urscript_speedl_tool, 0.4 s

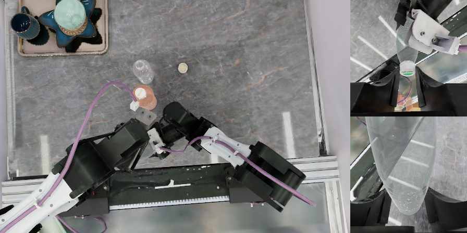R -99 859 -46, -84 29 -46, -49 0 87, 61. L -125 707 -58, 22 97 12, 86 -13 -50, 30. Camera 931, -1 100 6, 100 1 0

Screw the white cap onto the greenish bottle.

speedl(in_tool([0.000, -0.001, 0.000, 0.00, 0.00, 0.00]), a=5) # right
rq_move(193) # right
speedl(in_tool([0.000, 0.004, 0.004, 0.00, 0.01, 0.73]), a=5) # left
rq_move(255) # left
